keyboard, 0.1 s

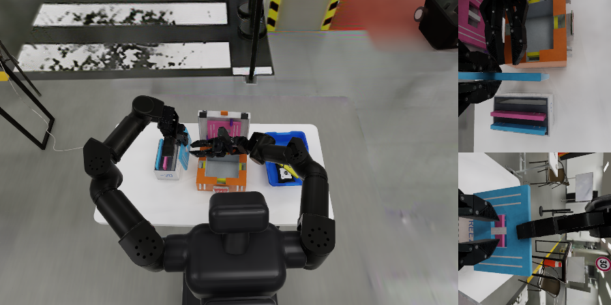R -150 1118 641, -95 29 8, 8 -3 100, 30. L -190 1072 645, 11 98 17, -99 10 8, 12. Camera 1339, 2 87 49, 100 -2 0

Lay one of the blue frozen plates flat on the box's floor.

R> a7 f1 w1 x1 L> x12
